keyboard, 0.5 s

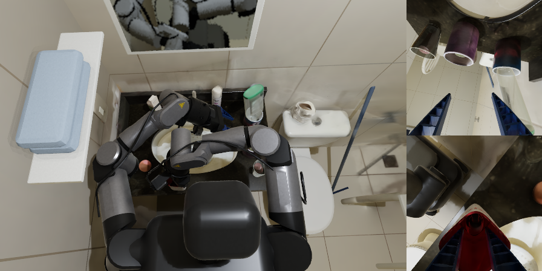R -129 1012 205, -18 97 -17, -67 0 74, 32. L 103 913 405, 75 66 -3, -14 20 97, 59. Camera 1106, -2 93 37, 100 2 0

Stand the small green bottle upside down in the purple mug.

R> d9 r45 w8 x1
